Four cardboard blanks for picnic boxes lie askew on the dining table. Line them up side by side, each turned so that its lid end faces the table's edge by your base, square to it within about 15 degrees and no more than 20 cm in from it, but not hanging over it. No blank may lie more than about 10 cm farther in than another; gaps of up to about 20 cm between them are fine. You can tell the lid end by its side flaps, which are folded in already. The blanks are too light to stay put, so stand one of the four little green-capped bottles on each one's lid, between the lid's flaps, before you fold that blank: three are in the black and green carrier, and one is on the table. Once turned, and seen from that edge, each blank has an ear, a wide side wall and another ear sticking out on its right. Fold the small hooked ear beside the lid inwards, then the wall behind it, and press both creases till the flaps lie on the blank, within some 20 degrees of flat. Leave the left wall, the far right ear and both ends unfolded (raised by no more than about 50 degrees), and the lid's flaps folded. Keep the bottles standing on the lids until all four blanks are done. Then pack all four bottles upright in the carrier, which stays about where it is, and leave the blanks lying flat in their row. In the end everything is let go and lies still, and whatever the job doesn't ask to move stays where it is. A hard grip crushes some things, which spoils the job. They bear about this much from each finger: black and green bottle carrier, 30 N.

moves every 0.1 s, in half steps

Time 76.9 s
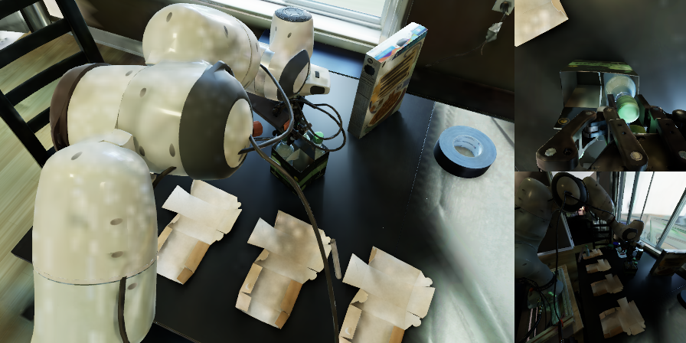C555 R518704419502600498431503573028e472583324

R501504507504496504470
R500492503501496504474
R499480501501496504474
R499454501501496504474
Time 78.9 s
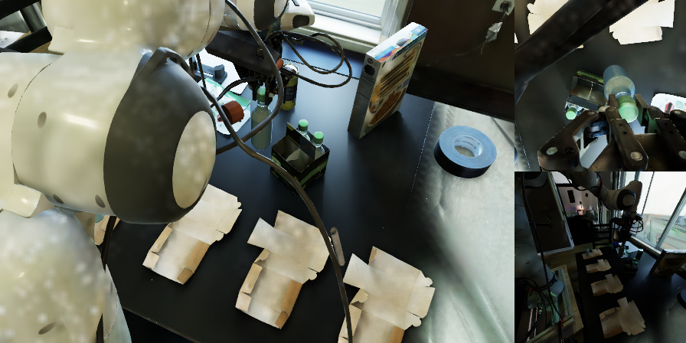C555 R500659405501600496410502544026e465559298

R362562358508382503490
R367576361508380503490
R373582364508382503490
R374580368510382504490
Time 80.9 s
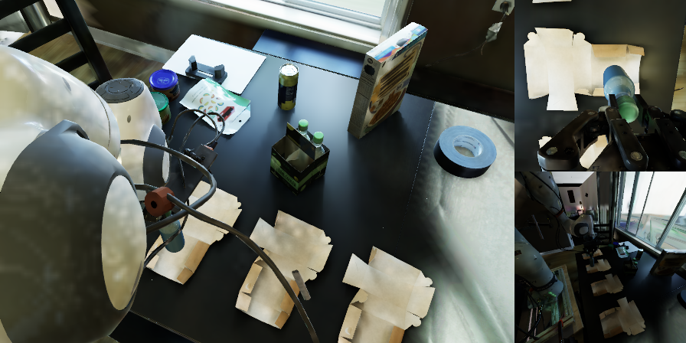C555 R452693358501600500458500409026e458550271

hold
hold
hold
R497502503
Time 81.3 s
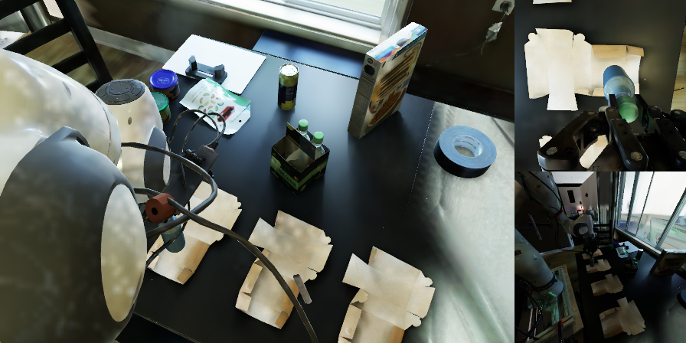C555 R452693358500600500458500409026e458550270

R497502503
R497502503
R497502503
R497502503
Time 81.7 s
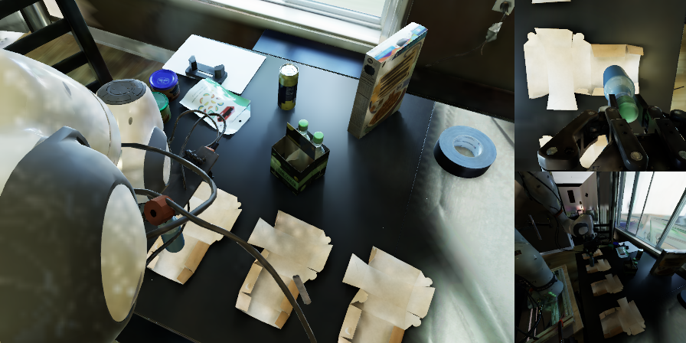C555 R452693358500600500458500409026e458550270

R497502503
R501522510503500497490
R503542517506500497490
R503560514
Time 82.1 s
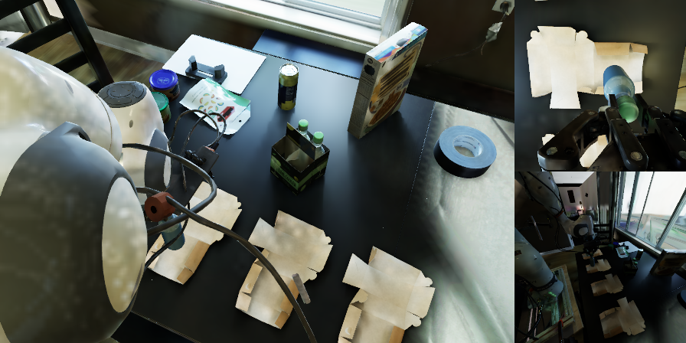C555 R452694359500600503458502409026e458550272

R503572506
R501564501
R501548501
R500528503
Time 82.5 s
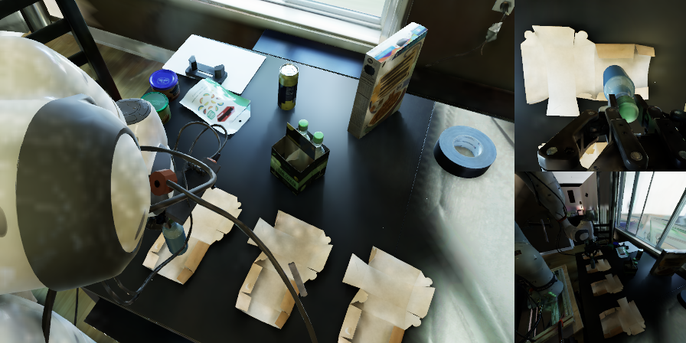C555 R452703359500600503458503409026e457552280

R499512504
R499504504500500500522
R499502501499500499522
R500502500499500499522
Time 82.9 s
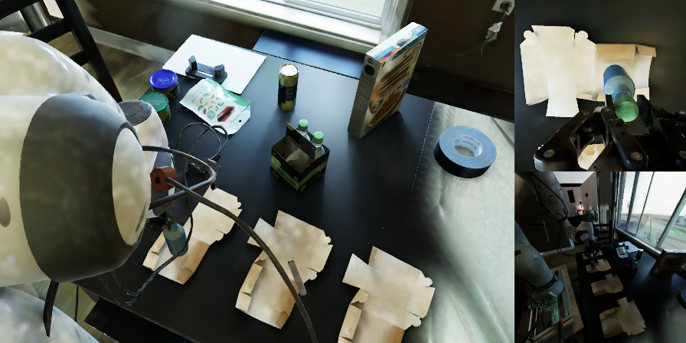C555 R452703360500600503458503409039e457552281

R500504497499500499514
R530502479
R561500462496500499500
R602504446493500504487
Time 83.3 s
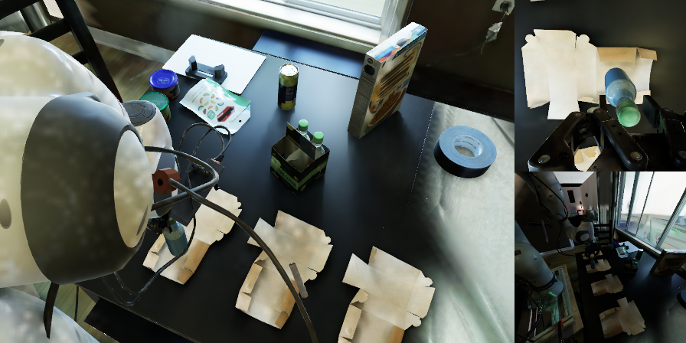C555 R456703359500600503458502409046e458552281

R632504437493500510487
R637542451491500520464
R629580468490500524474
R606622504490498527466
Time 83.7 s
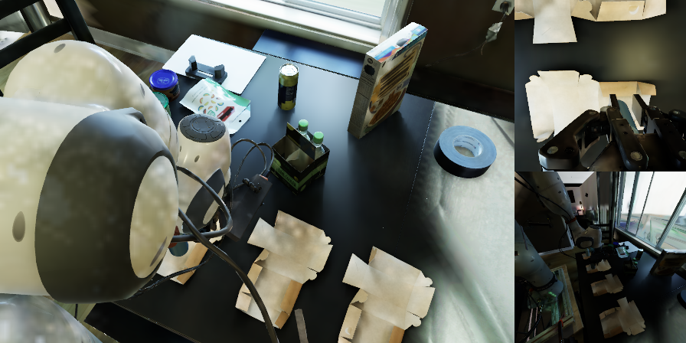C555 R473706354492600501456498410024e462552282

R590656540487496527476
R562664554487496518486
R532660552487496513500
R503634537491496508500e527600632
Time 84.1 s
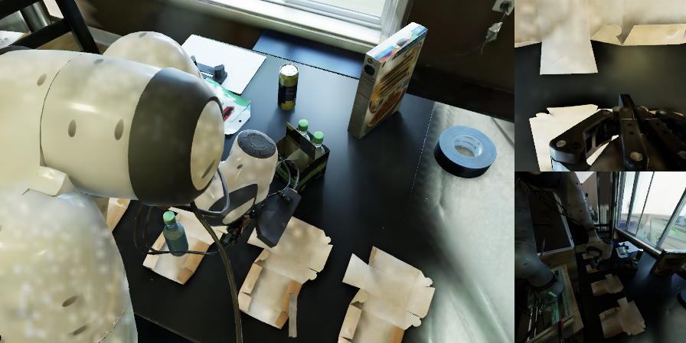C555 R486724358484599498457491410000e467563305

R486602525496498507500e515578592
R480566520
R479540516
R476522516
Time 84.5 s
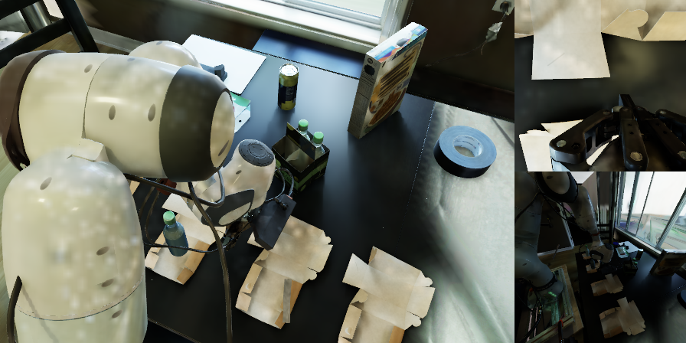C555 R483736361481598496458488410000e468573316

R472514514
R470510513
R469510511
R470498510
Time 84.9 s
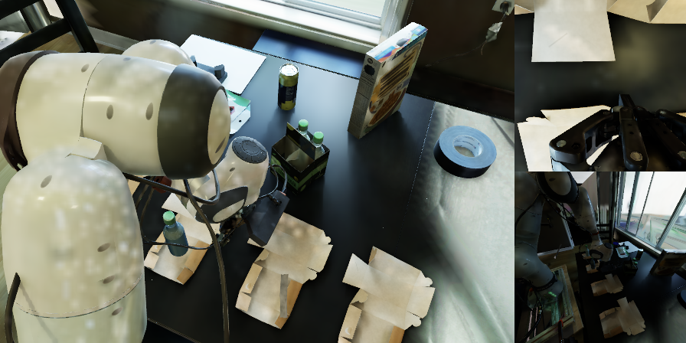C555 R479736364481598496460489409000e467573317

R469488508
R465482510
R462474510
R455480514
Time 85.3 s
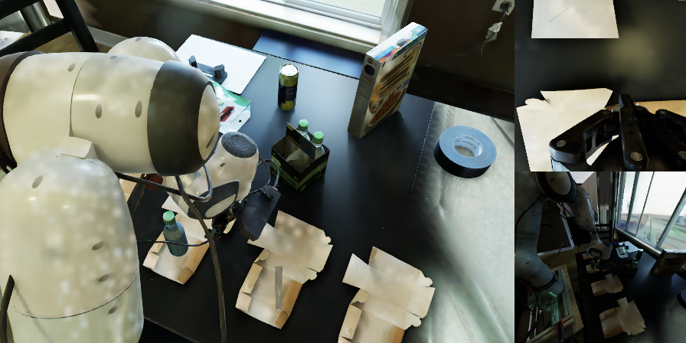C555 R474735367481598497460490409000e464573317

R449488517
R452508514494504500500
R458524511494504500500
R475532503494504500500
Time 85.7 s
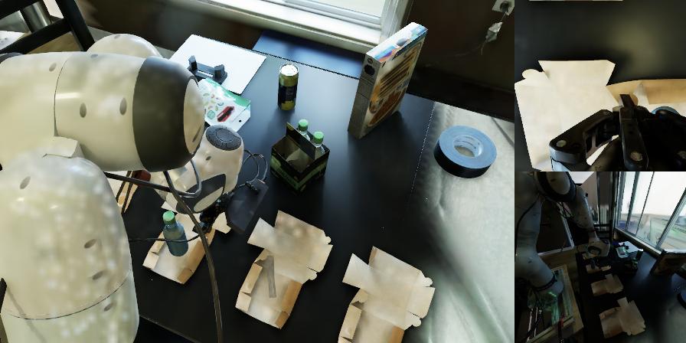C555 R468735370481598497461490409000e460573317

R489540497494504500500
R497536494494506500500
R501532496497506500500
R500522497497506500500
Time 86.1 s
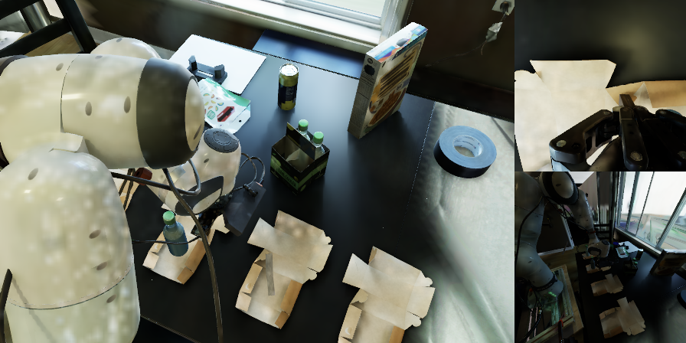C555 R467738370481598496461489409000e460575319

R499516499499506501500
R511450517
R524384538
R523388531
